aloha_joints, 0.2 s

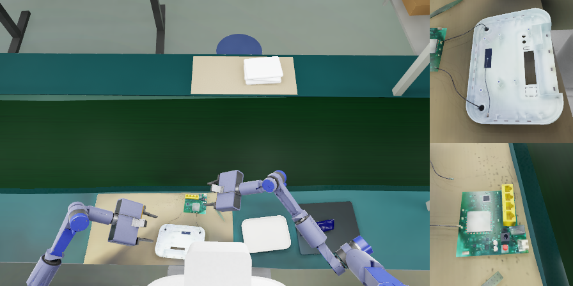R joints -55 83 53 -88 56 68 -50, 448 42 125, 9 76 -64, 99 -11 0, 82. L joints 65 63 -68 -115 -73 87 53, 297 252 167, -5 -74 -67, -100 7 0, 82. Camera 44 -2 1351, 46 2 -89, 2 -100 -1
[1.140, 1.105, -1.180, -2.007, -1.275, 1.514, 0.925, 1.00, -0.968, 1.447, 0.928, -1.537, 0.981, 1.182, -0.870, 1.00]

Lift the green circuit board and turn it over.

[1.140, 1.105, -1.180, -2.007, -1.275, 1.514, 0.925, 1.00, -0.970, 1.444, 0.922, -1.541, 0.977, 1.177, -0.864, 1.00]
